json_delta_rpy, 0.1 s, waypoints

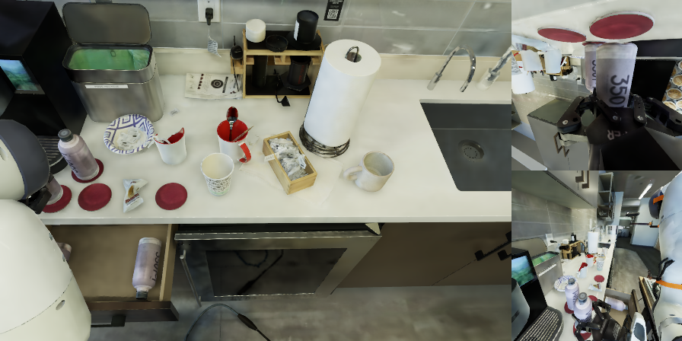R 477 320 313, 96 -27 -2, 27 96 -1, 65. Camera 13 -203 1047, 56 -3 -82, 2 -100 5

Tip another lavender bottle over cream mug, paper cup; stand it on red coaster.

{"arm": {"position": {"x": -2.1, "y": -0.2, "z": -1.8}, "rotation": {"roll": 0.1, "pitch": 0.2, "yaw": 0.5}, "grip": 0.28}}
